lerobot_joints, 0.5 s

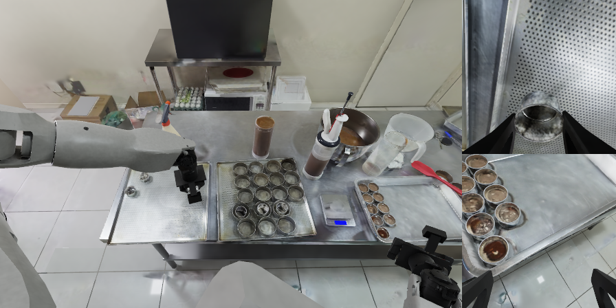R joints 6 -9 1 98 0 -41 0, 593 -280 99, 77 -7 -63, 3 -99 15, 89. L joints 47 75 -86 -100 -26 -9 56, 413 433 78, -2 1 -100, -75 66 2, 41. Torso joints -46. Base. Head 31 51. Camera 121 81 825, 53 33 -78, 53 -85 0
{"right_j1.pos": 6.0, "right_j2.pos": -8.9, "right_j3.pos": 0.9, "right_j4.pos": 98.1, "right_j5.pos": 0.1, "right_j6.pos": -41.5, "right_j7.pos": 0.2, "right_grip.pos": 99, "left_j1.pos": 46.9, "left_j2.pos": 75.1, "left_j3.pos": -86.3, "left_j4.pos": -100.0, "left_j5.pos": -26.3, "left_j6.pos": -8.6, "left_j7.pos": 55.6, "left_grip.pos": 45, "t1.pos": -45.7, "forward.pos": 0.0, "left.pos": 0.0, "turn_left.pos": 0.0, "pan.pos": 31.4, "tilt.pos": 51.3}

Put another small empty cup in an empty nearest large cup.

{"right_j1.pos": 6.0, "right_j2.pos": -8.9, "right_j3.pos": 0.9, "right_j4.pos": 98.1, "right_j5.pos": 0.1, "right_j6.pos": -41.5, "right_j7.pos": 0.2, "right_grip.pos": 99, "left_j1.pos": 48.6, "left_j2.pos": 63.0, "left_j3.pos": -86.1, "left_j4.pos": -102.2, "left_j5.pos": -26.8, "left_j6.pos": 1.0, "left_j7.pos": 63.6, "left_grip.pos": 43, "t1.pos": -45.7, "forward.pos": 0.0, "left.pos": 0.0, "turn_left.pos": 0.0, "pan.pos": 31.4, "tilt.pos": 51.2}
